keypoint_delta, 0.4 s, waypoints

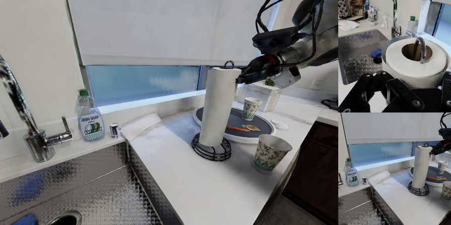R 183 64 424, -94 34 -10, -10 0 99, 65. Camera 352, 2 41 91, 100 -5 0

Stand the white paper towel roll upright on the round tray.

R500432499496502541504502461
